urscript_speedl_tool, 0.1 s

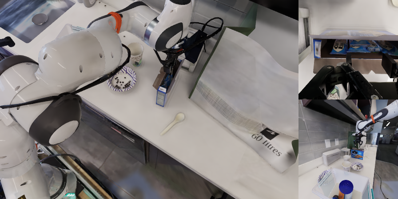R 96 777 549, 3 100 -1, -40 0 -91, 54. Camera 974, 0 89 45, 100 0 0

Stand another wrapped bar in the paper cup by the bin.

speedl(in_tool([0.000, 0.000, 0.000, 0.00, 0.00, 0.00]), a=5)
rq_move(99)
